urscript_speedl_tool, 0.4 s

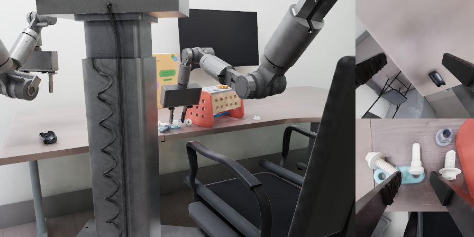R -7 333 1305, -14 94 32, 92 0 40, 48. L -607 199 1342, -2 100 -2, 99 2 -13, 96. Camera 369, 0 24 97, 100 1 0

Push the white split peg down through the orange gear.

speedl(in_tool([0.001, 0.001, 0.024, 0.00, 0.00, 0.00]), a=5) # right
rq_move(152) # right
speedl(in_tool([0.000, 0.000, 0.000, 0.00, 0.00, 0.00]), a=5) # left
rq_move(0) # left
